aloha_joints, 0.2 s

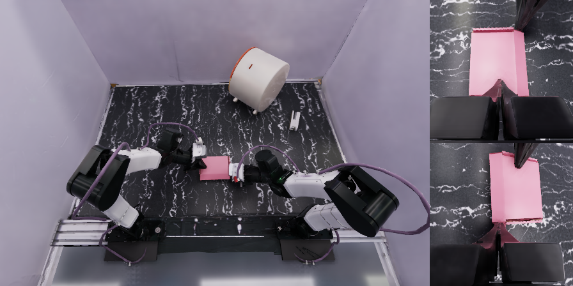R joints 39 81 18 28 -32 -44, 203 -54 38, 20 84 -50, 94 -2 35, 0. L joints -25 94 38 4 53 45, 243 61 45, 0 -88 -47, -100 -1 1, 0. Camera -127 16 856, 51 0 -86, -1 -100 0
[-0.435, 1.646, 0.661, 0.075, 0.928, 0.778, 0.00, 0.684, 1.415, 0.306, 0.482, -0.562, -0.761, 0.00]

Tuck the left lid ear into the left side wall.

[-0.438, 1.642, 0.659, 0.068, 0.920, 0.767, 0.00, 0.677, 1.354, 0.249, 0.468, -0.564, -0.789, 0.00]
